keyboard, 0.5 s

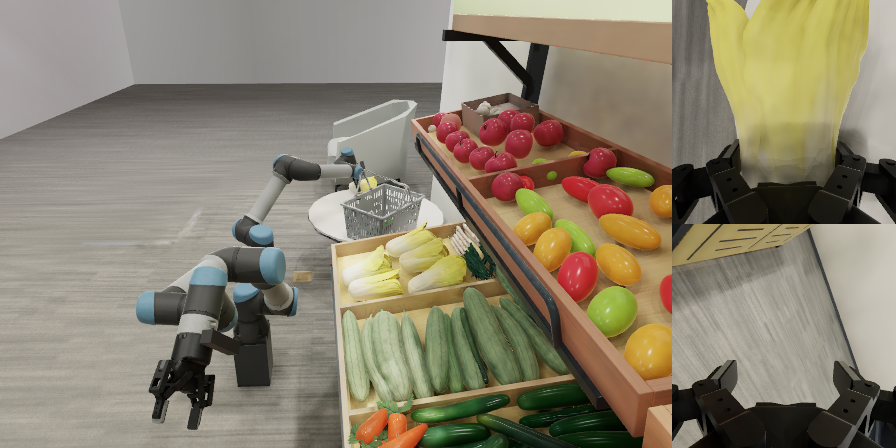R -291 679 558, -6 55 -83, -40 -78 -48, 85. L 147 1047 2685, 28 91 30, 8 29 -95, 72. Camera 1091, 0 44 90, 100 0 0

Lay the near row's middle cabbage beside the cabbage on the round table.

L> a10 r42 s15 z13
